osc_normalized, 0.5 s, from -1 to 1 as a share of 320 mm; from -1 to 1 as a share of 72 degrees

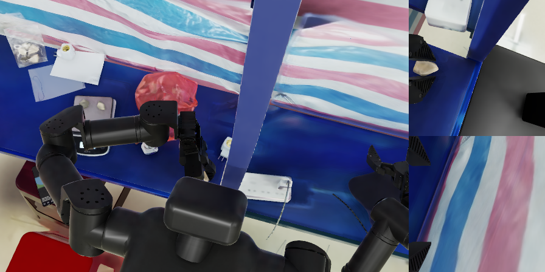R 483 -447 166, 75 29 -59, 38 -93 2, 108. L 278 50 33, -16 -29 -94, -34 91 -23, 24. Camera -104 -54 1572, 31 9 -95, 27 -96 0

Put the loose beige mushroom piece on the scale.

[0.000, 0.000, 0.000, 0.000, 0.000, 0.000, -1.00, 0.002, 0.000, 0.084, -0.006, -0.005, -0.002, 0.62]
